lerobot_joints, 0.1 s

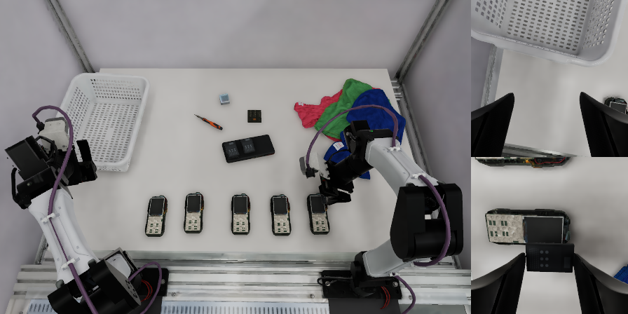R joints 4 88 58 -63 -31 -87, 236 -230 73, -7 51 -86, 100 3 -7, 53. L joints 37 58 52 -40 19 18, 246 435 188, 74 13 -66, 18 -98 1, 74. Camera -171 11 964, 50 2 -86, 1 -100 -1
{"right_j1.pos": 3.8, "right_j2.pos": 87.7, "right_j3.pos": 57.6, "right_j4.pos": -62.6, "right_j5.pos": -31.0, "right_j6.pos": -87.4, "right_grip.pos": 63, "left_j1.pos": 36.8, "left_j2.pos": 57.7, "left_j3.pos": 52.3, "left_j4.pos": -39.6, "left_j5.pos": 19.4, "left_j6.pos": 18.4, "left_grip.pos": 87}

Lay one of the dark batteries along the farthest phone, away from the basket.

{"right_j1.pos": -6.3, "right_j2.pos": 79.5, "right_j3.pos": 48.2, "right_j4.pos": -64.2, "right_j5.pos": -31.4, "right_j6.pos": -99.0, "right_grip.pos": 50, "left_j1.pos": 36.8, "left_j2.pos": 57.7, "left_j3.pos": 52.3, "left_j4.pos": -39.6, "left_j5.pos": 19.4, "left_j6.pos": 18.4, "left_grip.pos": 87}
